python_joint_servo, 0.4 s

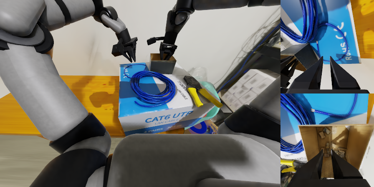R joints 22 166 77 -95 77 43 -85, 510 -64 297, -10 12 -99, 99 -7 -11, 23. L joints 34 160 69 -72 42 -89 -62, 501 107 311, 4 -31 -95, 28 92 -28, 19. Torso joints 480. Base. Camera 63 63 486, 71 1 -71, 1 -100 0
right.servo_j([0.386, 2.897, 1.345, -1.650, 1.349, 0.744, -1.475])
right.gripper.move(0.023)
left.servo_j([0.585, 2.795, 1.198, -1.258, 0.727, -1.555, -1.078])
left.gripper.move(0.019)
torso.move(0.480)
base.move(0.000, 0.000, 0.000)

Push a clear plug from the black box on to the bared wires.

right.servo_j([0.426, 2.897, 1.359, -1.690, 1.355, 0.758, -1.410])
right.gripper.move(0.024)
left.gripper.move(0.020)
